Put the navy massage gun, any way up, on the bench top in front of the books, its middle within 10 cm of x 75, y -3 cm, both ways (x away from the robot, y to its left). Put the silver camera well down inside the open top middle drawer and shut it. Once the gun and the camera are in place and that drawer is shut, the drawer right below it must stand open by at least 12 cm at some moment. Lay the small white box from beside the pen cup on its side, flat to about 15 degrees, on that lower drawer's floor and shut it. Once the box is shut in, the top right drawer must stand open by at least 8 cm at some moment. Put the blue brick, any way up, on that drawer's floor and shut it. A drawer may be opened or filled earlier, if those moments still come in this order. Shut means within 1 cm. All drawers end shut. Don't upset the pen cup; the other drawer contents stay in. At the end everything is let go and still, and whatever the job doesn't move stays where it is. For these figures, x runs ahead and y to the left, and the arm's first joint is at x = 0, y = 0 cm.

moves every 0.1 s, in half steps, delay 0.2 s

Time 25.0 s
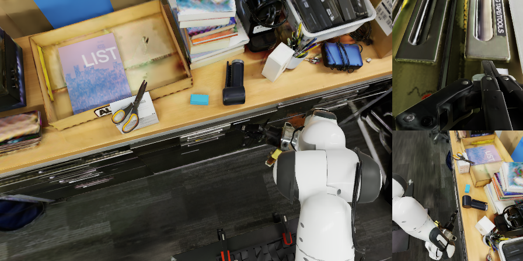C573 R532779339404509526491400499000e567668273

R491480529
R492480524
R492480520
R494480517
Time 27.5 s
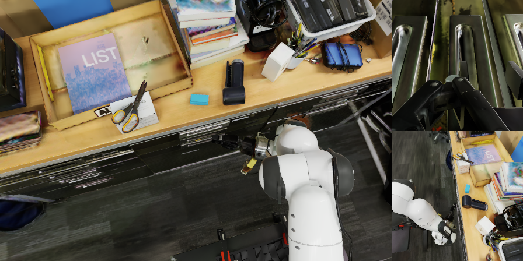C573 R511797331402500520500400500044e563686275

R495500498
R496500495
R498502494
R501500496
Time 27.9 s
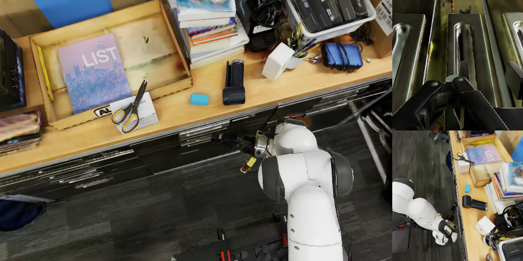C573 R510796332402501519499400500044e562686275

R503500497
R503498497
R503498497
hold
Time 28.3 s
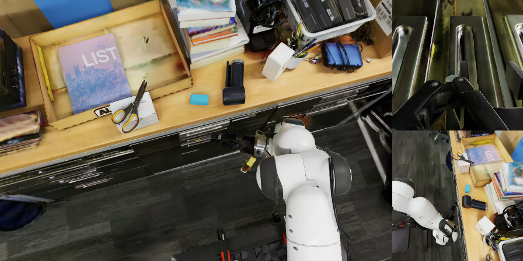C573 R510797332402502518498400500044e561686275

hold
hold
hold
hold
hold
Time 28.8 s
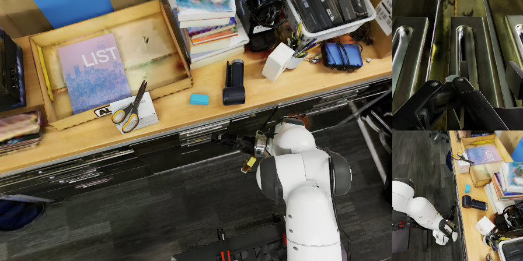C573 R510797331402502517498400500044e561686275

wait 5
R498494511501502504500
R496492523
R494494530
R493496532
R493500532
R491504529
R492506524501504502460
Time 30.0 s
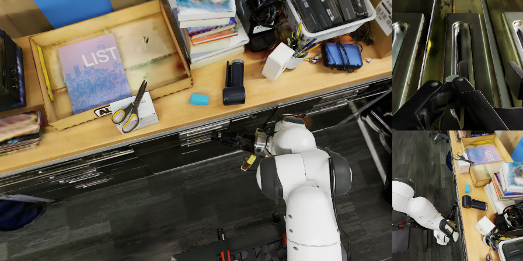C573 R509795334401501517499400500044e561686275

R493510522501504502460
R493510522501504502460
R494508524501504502467
R497498514501504504476
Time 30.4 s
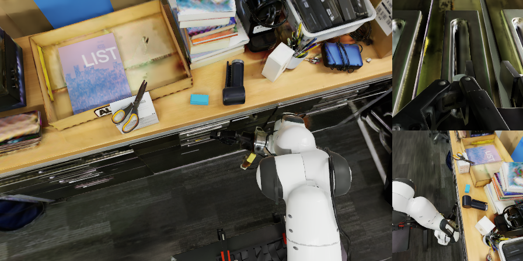C573 R509796335401501516499400500023e561686275

R499496503501504504478
R503492486501504504478
R509490467501504504478
R515490441
R521490418
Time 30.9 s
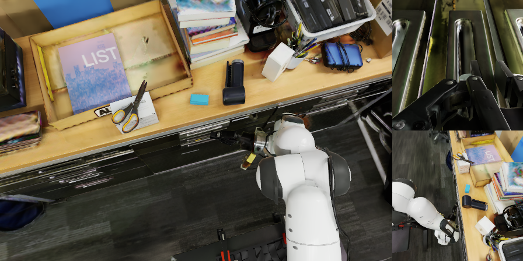C573 R509796334401501517499400500022e562686275

R527490394
R533490380
R534490373
R536490370
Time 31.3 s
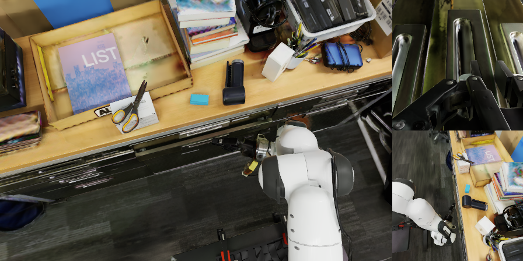C573 R512796324402499517501400500022e563685275

R534490371
R534492373
R531492380
R529492387
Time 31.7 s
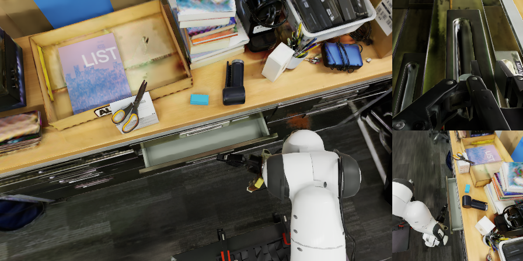C573 R517796307402499517501400500022e565682275

R526492401
R522492413
R515492441
R509492465
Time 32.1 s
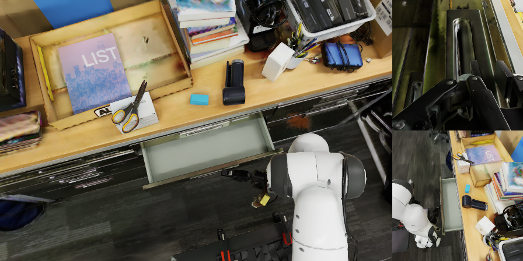C573 R521796293402499518501400500022e567681275

R504492482
R501492491
R501492491
R500492494
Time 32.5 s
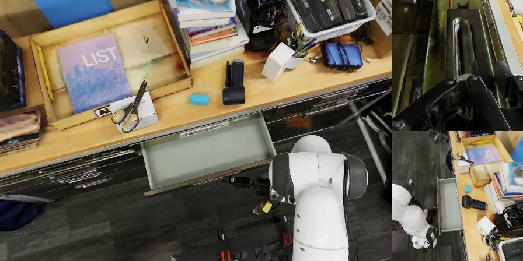C573 R522796289402499518501400500022e568681275

R501492496
R499492498
R498492501
R499492503
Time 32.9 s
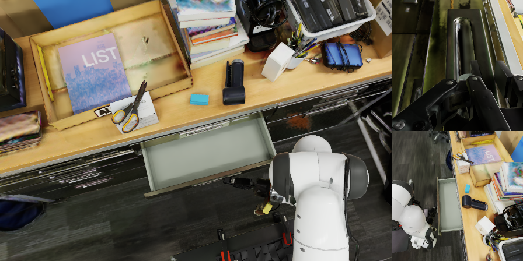C573 R522796288402500519500400500022e568680275

R497492503
R497492503
R497492503
R497492503
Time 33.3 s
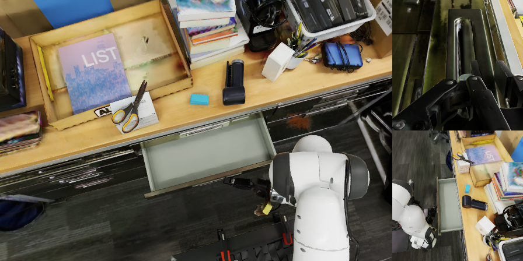C573 R522796288402501518499400500022e568679275

R497492499501500502525
R499492496501498502525
R494488472501490502526
R492492450498482501518
R492468443498482501510
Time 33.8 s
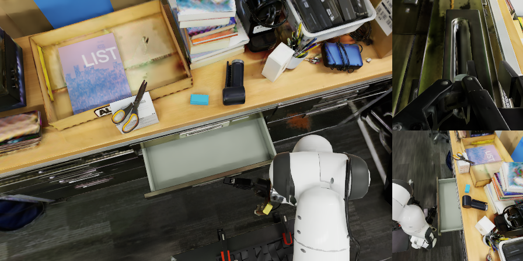C573 R522794288401500517500400498038e568678274

R495448451497486497500
R495422487496494495500
R495400515495498493500
R498388552500500487500
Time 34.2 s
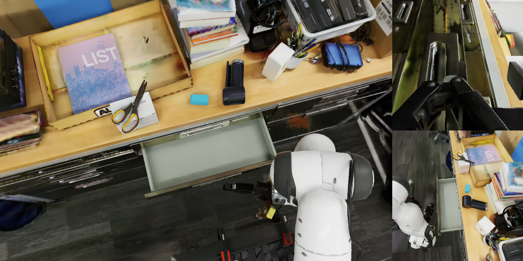C573 R520782281400496508503400497048e566667272

R500384581502500482500
R522388601514500467509
R542396610523498453509
R559400615533500443515
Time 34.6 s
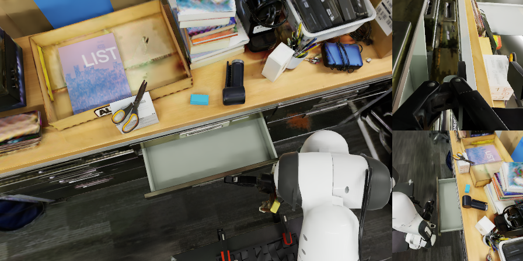C573 R520764289400499507500400491049e564650265

R568398618536502440508
R571398619538504439514
R572398621539506439507
R573400625539506439513
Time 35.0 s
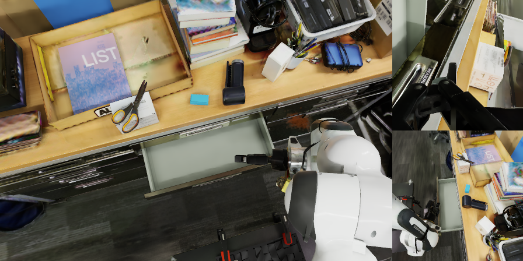C573 R529746304403523506476408469066e563629248

R574400626540506441507
R575406636540504441515
R579412648541504443510
R582424662539504443509
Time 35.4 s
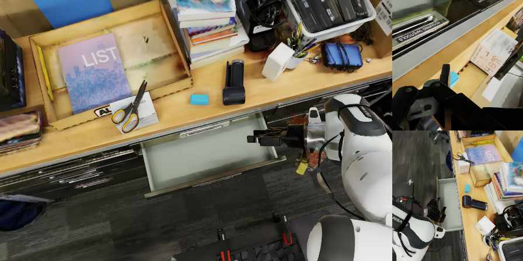C573 R539729319413547514453429448079e565616230

R584436672539504443500
R584454682537502444500
R584466691537500444500
R583480698538498446500
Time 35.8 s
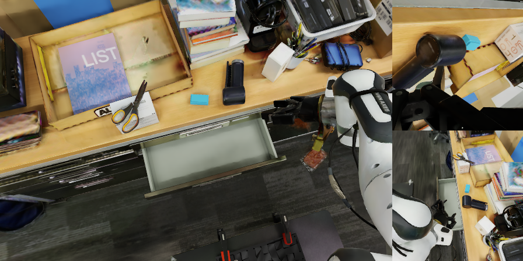C573 R552713340429565528437461433088e566612223

R582494702536498446500
R566514693530498453500
R552528683523498458500
R531548666516500469500
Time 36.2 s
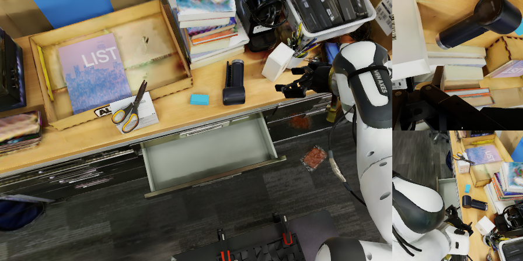C573 R562707358442572538433486427088e564615229

R514560650509500478500
R505554618506502487500
R502544593504504494500
R501532572504506499500
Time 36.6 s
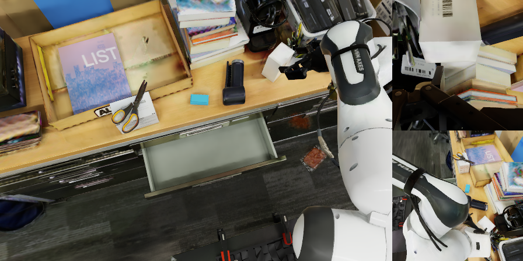C573 R565711374451577541435499424088e560621239

R500522559504506501500
R496518555504506501500
R495516551504506501500
R495520544
